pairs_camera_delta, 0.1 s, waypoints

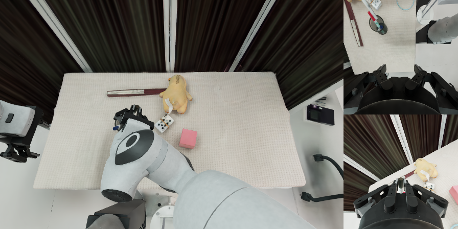R -132 -15 654, -3 -60 80, 88 36 31, 15. L -403 79 547, -1 40 92, -5 92 -40, 85. Camera 848, 2 -36 -93

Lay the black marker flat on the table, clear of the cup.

R: position x=+1 y=+2 z=-3 rotation rx=-0.2 ry=-0.1 rz=-0.1 grip=-15 | L: position x=+0 y=+0 z=+0
